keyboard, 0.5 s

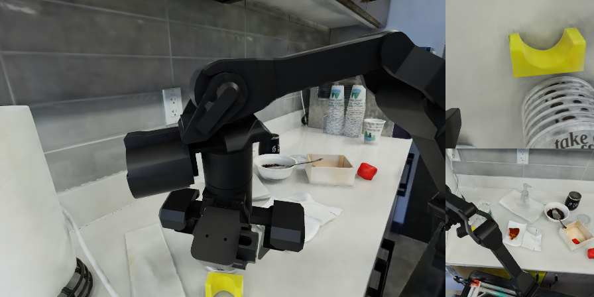R 6 252 291, 2 96 26, -97 -4 25, 78. Camera 367, -1 31 95, 100 4 0

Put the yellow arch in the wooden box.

> a5 f5 s1 q3 z2
